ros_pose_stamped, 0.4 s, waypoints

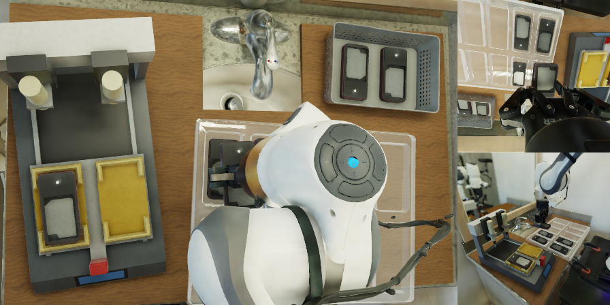R 460 47 150, -2 2 -100, -14 99 3, 55. Camera 435 236 868, 8 -23 -97, 6 -97 23
pose: {position: {x: 0.4598, y: 0.0473, z: 0.1502}, orientation: {x: 0.071, y: -0.997, z: -0.012, w: 0.010}}
gripper: {position: 0.0545}

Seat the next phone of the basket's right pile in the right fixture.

pose: {position: {x: 0.4160, y: 0.2064, z: 0.1416}, orientation: {x: 0.091, y: -0.996, z: -0.001, w: 0.003}}
gripper: {position: 0.0144}
